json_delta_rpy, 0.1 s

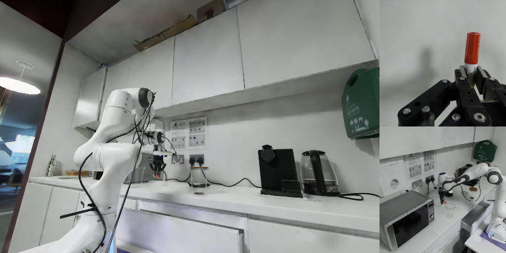R 533 218 474, 1 0 -100, -85 53 0, 17. Camera -365 -583 530, 83 49 26, 50 -86 2

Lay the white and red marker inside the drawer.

{"arm": {"position": {"x": -3.9, "y": -10.3, "z": 5.6}, "rotation": {"roll": 0.0, "pitch": 0.0, "yaw": -2.3}, "grip": 0.00}}
